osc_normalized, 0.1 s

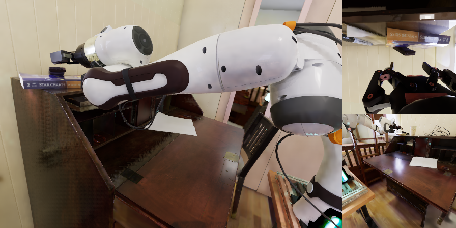R 909 178 341, 95 -14 -29, 15 99 0, 88. Camera 347 590 417, 33 -88 -33, -91 -40 15

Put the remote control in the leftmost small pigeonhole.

[0.050, -0.013, -0.034, -0.004, -0.001, 0.003, -1.00]
